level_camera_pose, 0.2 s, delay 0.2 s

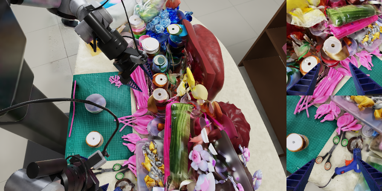R -173 763 60, 32 91 26, 64 0 -77, 100. L -1 669 375, 62 63 -46, -59 0 -80, 69. Camera 886, -2 90 44, 100 2 0
R457691265532591526564500423100 L500667344562563454441500420069

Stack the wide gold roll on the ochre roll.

R457691265532591527564500423100 L502666342562564454441500419068
